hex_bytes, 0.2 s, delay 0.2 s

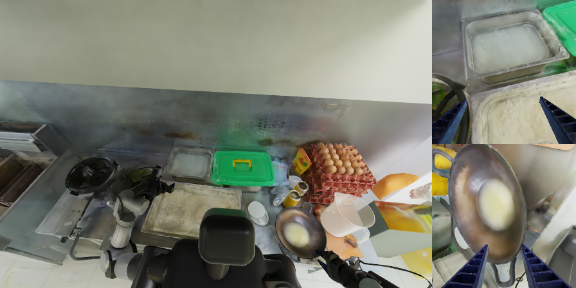R 509 1008 179, -11 78 62, 24 63 -74, 46. L -290 894 533, 25 59 76, 94 2 -33, 103. Camera 1144, 0 73 68, 100 0 0

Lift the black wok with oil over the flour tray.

8078367F37FA80084092A800800800800800800000
